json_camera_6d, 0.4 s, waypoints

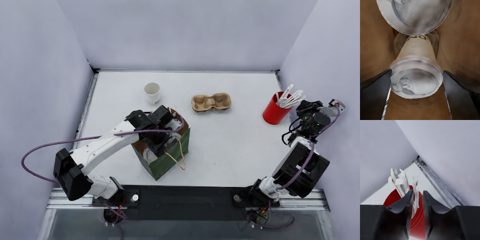R 564 -75 924, 44 -75 49, 78 59 21, 16. L -94 126 866, 21 39 90, 67 61 -42, 80. Camera 965, -1 -52 -86
{"right": {"position": [0.564, -0.075, 0.924], "rotation": [0.451, -0.292, -0.843, 0.777, 0.594, 0.210], "gripper": 0.016}, "left": {"position": [-0.094, 0.126, 0.866], "rotation": [0.713, -0.690, 0.127, 0.668, 0.611, -0.424], "gripper": 0.080}}

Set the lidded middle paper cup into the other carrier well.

{"right": {"position": [0.564, -0.075, 0.924], "rotation": [0.451, -0.292, -0.843, 0.777, 0.594, 0.210], "gripper": 0.015}, "left": {"position": [-0.093, 0.123, 0.864], "rotation": [0.708, -0.697, 0.112, 0.667, 0.610, -0.427], "gripper": 0.077}}
